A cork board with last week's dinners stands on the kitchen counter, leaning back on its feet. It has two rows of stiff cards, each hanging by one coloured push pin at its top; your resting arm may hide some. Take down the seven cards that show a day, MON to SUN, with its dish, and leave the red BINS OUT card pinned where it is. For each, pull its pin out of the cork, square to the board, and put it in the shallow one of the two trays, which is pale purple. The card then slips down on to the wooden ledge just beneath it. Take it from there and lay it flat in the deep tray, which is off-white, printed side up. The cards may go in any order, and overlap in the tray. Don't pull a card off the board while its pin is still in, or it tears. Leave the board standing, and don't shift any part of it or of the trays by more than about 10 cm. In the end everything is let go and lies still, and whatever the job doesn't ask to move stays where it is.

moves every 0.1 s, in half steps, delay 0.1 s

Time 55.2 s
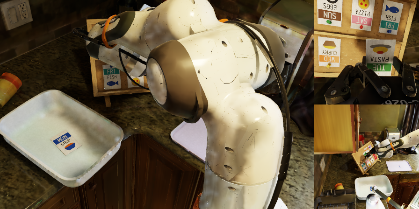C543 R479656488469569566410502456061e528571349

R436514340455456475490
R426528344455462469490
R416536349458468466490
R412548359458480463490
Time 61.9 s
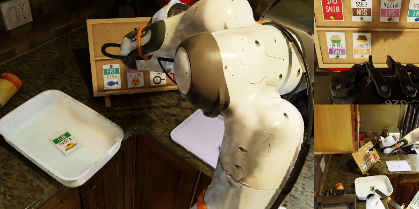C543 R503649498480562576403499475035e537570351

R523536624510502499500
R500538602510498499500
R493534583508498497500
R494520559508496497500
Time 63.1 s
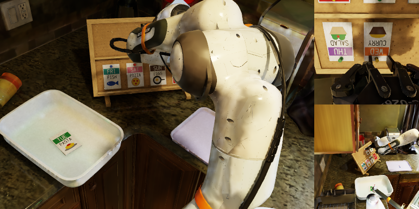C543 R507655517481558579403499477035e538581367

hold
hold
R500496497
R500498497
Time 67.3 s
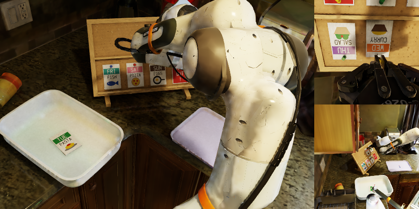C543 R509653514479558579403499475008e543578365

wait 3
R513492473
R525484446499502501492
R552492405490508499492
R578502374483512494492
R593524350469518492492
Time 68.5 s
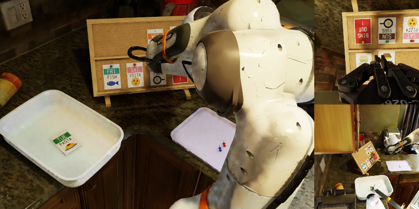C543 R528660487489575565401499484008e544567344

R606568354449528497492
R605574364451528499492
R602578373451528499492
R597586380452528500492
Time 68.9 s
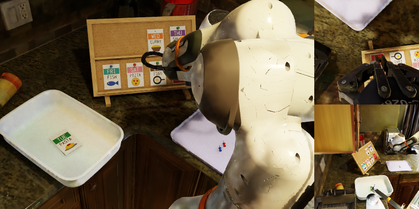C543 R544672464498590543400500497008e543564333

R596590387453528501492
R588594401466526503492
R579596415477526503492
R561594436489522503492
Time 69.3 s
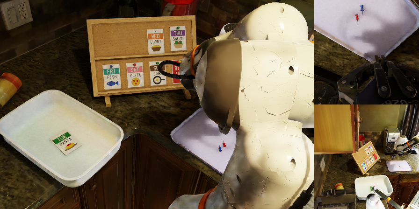C543 R558685447502597523400500507008e544564331

R545592455494518503492
R527578482500514503492
R516566499501510501492
R507542513503508500492
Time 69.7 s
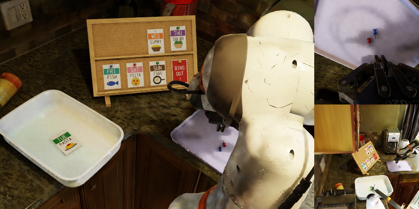C543 R567698435503599515401500515008e547564334

R504522521504506501492
R503508523506506500492
R504502524506506500492
R503500523506506500492
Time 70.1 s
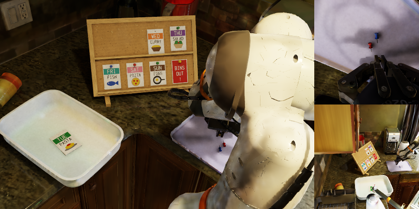C543 R567704434503599515401500517008e548565338

R504500521504504501492
R501502518
R501502516
R497502514
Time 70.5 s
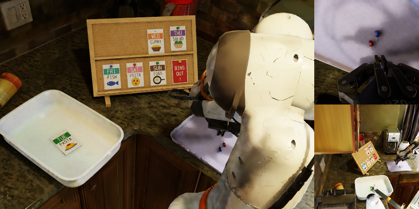C543 R568704435503599517402500518008e548565338

R497500511
R496500507
R497500503
hold
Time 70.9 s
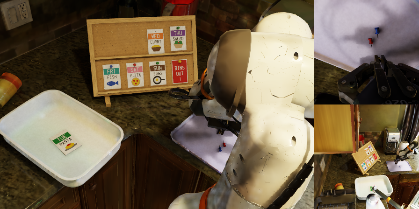C543 R568704437503598517402500518008e549566339

hold
hold
hold
R499496499500500500514
R499494499500500500513
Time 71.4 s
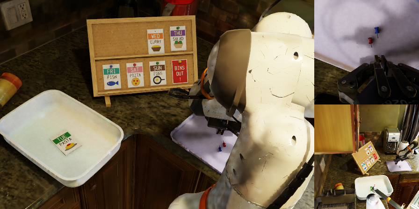C543 R568704437503599517402500518008e549566340

R490468507500498500513
R483442517500496500505
R458410542503490500500
R436386561507484499500
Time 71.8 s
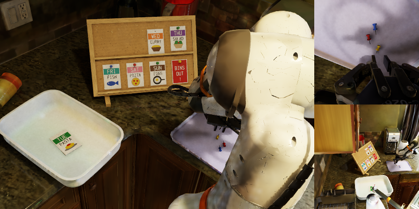C543 R566701440503598518402500518021e548566339

R414380583521478496540
R401384593533474496540
R395400599542474497540
R397410606548474497540
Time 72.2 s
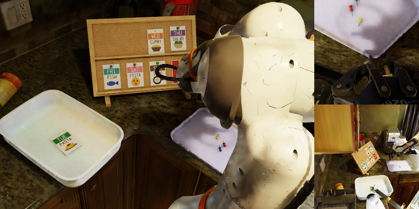C543 R554684454502595530400499508037e545565335

R398422613551474497533
R398428619552474499524
R398438627551474500515
R397448634551476503506
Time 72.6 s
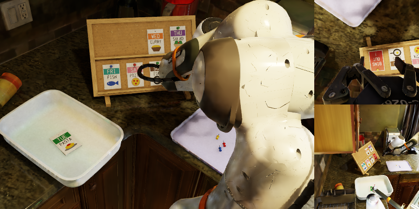C543 R539671469498585552400499498069e543565335

R395458644551478506500
R395466650551478506500
R401482650541480504500
R408494649530482501500
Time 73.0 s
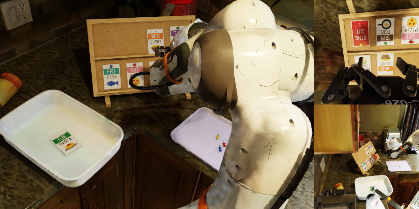C543 R524662488489568573401498486075e543568347

R432508636518486499500
R452516624511490497500
R472520599507494496500
R482522578506494494500
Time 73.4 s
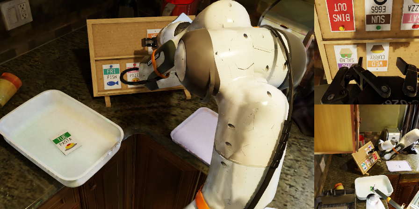C543 R510663507482559579402497480075e539578364

R490516550504496496500
R497508531503496494500
R501500518503496494500
R503496511503496494500
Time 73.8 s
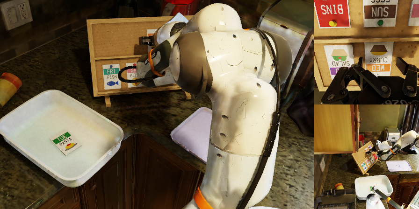C543 R508666514482558579402497479075e538583370

R504494507503496494500
R503496506501496496500
R504498504
R503500503
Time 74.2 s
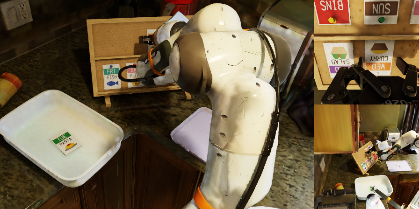C543 R508665515482557580402498479075e538583370

R504502501
hold
hold
hold
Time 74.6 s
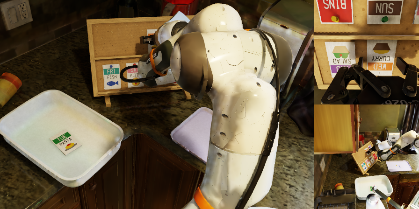C543 R509665515482557580403500478075e538584371

hold
hold
hold
hold
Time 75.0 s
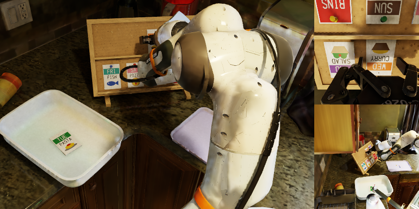C543 R509665515481557580403499477075e539584371

hold
R500500500499500499495
R500500500499500499495
R500500500500500500491
R500500500501500499495
R500500500500500500489
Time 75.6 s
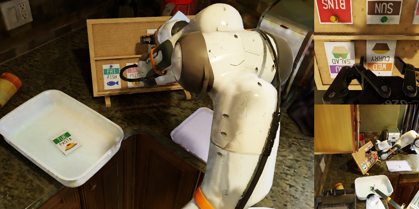C543 R509666515481558579403500477067e539584371

R499500501500500500493
R500500500500500500460
R500502500500500500460
R500502500500500500460
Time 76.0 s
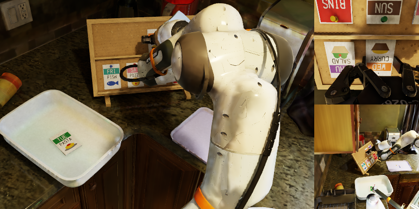C543 R509665515481558579403500477061e539584371

R500500500500500500460
R501488484
R501476470
R491458435500498500490
R482444400497496500490
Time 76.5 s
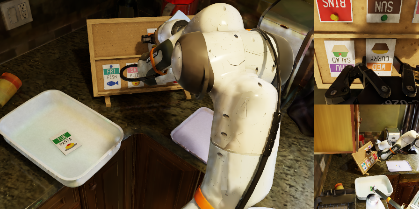C543 R509664515481557580403500477061e539582369

R459444357483492494490
R440450328469490492490
R425464312453488487490
R421474305446486483490
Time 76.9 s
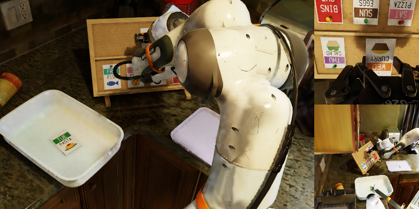C543 R501658501479564574404500473061e539575358

R419492309443484480490
R416506318442482479490
R414522329443480477490
R408532340445480479490
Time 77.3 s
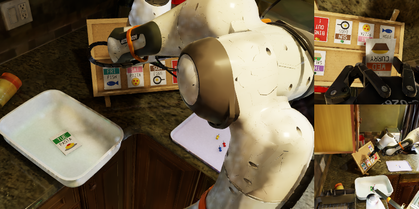C543 R486656475482585549407501464061e537567342

R399540354446478477490
R394544366446476477490
R391552377448476476490
R387562387449476475490
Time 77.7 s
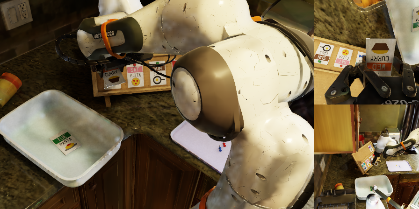C543 R471661451490597521413502451061e534566338

R388578400463476480490
R388592408475476486490
R395610415486478492490
R402618417493480496490
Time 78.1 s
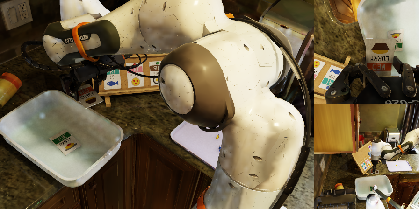C543 R456670436498600503421500439061e530569345

R417624431499484499490
R432630441501488501490
R455624458501494501490
R469616472
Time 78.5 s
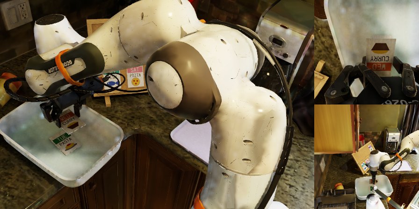C543 R443687424501600499429500430061e524573352

R483592486
R492574494
R496546499504504501490
R499524499504504501490
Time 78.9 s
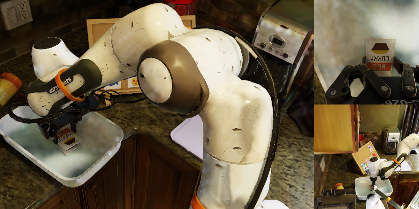C543 R439702420501600497431499428061e521578359

R497510497504504501490
R497504497506504500490
R497502497506504500490
R497502497506506500490
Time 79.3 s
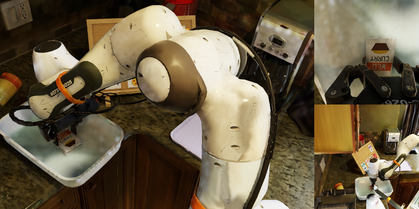C543 R439705420501600498431499427061e520579360

R500502497504504501490
R504502496
R508500497
R508498497
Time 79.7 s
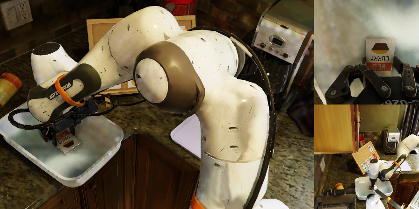C543 R438706420500600499430499428061e520579360

R507496499
R503494497
R501496499
hold
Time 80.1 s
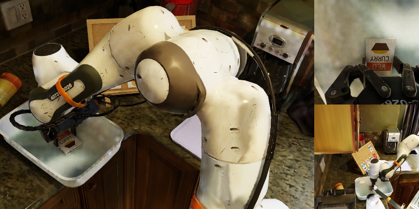C543 R439706420500600500430500429061e520579359

hold
hold
hold
R497500500500500500514
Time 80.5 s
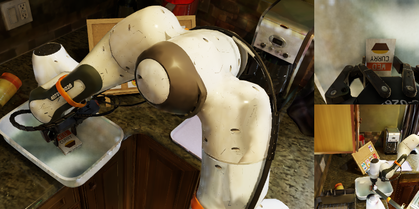C543 R439705420500600500430500429061e520578359

R497498500500500500514
R501470504500502500514
R504442507500502500509
R524400521500508500500
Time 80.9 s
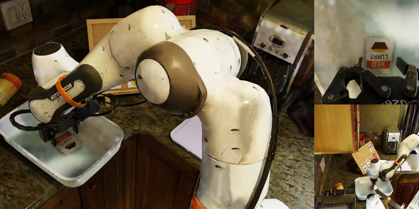C543 R439704420500600501430501429075e521578358

R542370534496512499500
R568356554494516500500
R583356566496518501500
R596372579503512508461
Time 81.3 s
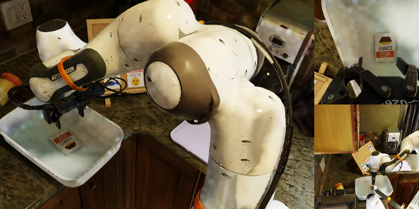C543 R444690425501600503425502433075e524573352

R602390585508506514461
R608406588516498521463
R612418589524494527473
R615430592530494530483
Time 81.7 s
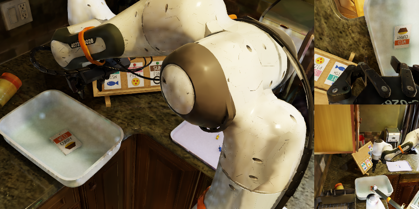C543 R459671440496600509421502439053e531568344

R619436593534496531492
R619442596535500530500
R619448599538504530500
R617454603538512527500
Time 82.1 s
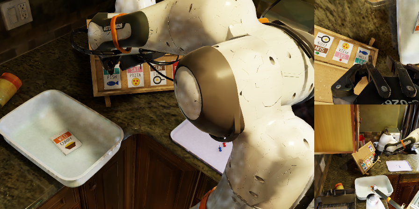C543 R479659459478593529420500440036e536565336

R616460607540516525500
R615466612540522525500
R613470616541526524500
R610480624541532521500
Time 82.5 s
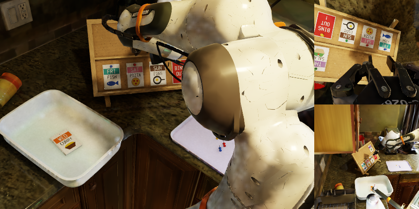C543 R498650476470581551413500450036e539565336

R610490633542534517500
R606502643538532513500
R601508654534530511500
R585518661523522508500
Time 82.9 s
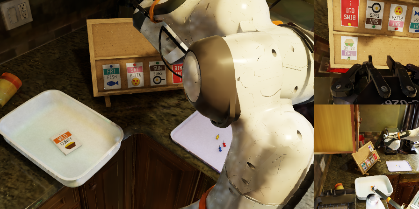C543 R517647492476564573405500468036e540567343

R571528664514516506500
R548538653507510504500
R530546637504506501500
R507546612
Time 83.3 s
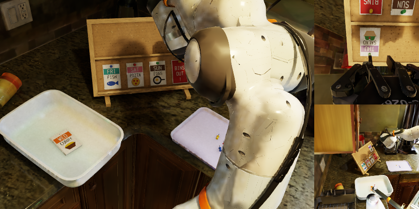C543 R529649510482559579403500477036e542574358

R492542591
R486528565
R490516547
R494508534
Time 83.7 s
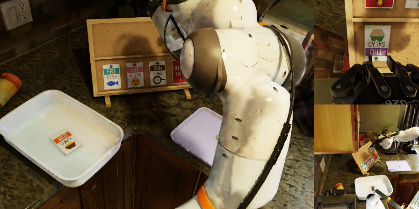C543 R529654519482559579402500478036e542580367

R497506528
R499506524
R497510523
R497512520
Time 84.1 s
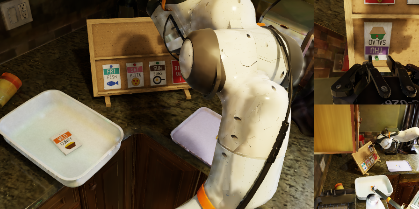C543 R529654521482558579402500478036e542581368

R499510516
R500506508
hold
hold
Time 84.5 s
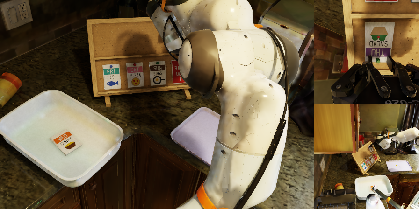C543 R529656523482558579402500478036e542583370

R500494497
R499496496
R500498494
R500500494
